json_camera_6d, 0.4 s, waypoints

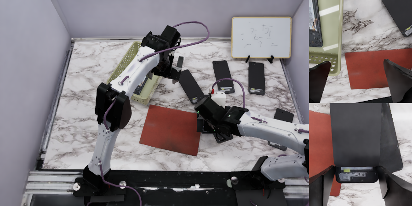R 229 91 939, 4 -8 100, 100 0 -4, 75. L 35 -108 964, 14 16 98, 96 21 -17, 92. Camera 940, -2 -49 -87
{"right": {"position": [0.229, 0.091, 0.939], "rotation": [-0.004, -0.997, -0.080, 0.999, 0.000, -0.044], "gripper": 0.075}, "left": {"position": [0.035, -0.108, 0.964], "rotation": [0.229, -0.965, 0.125, 0.963, 0.206, -0.173], "gripper": 0.092}}

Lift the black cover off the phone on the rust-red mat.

{"right": {"position": [0.108, 0.118, 0.923], "rotation": [0.062, -0.985, -0.161, 0.995, 0.073, -0.067], "gripper": 0.062}, "left": {"position": [0.087, -0.038, 0.971], "rotation": [0.117, -0.969, 0.216, 0.991, 0.099, -0.093], "gripper": 0.092}}
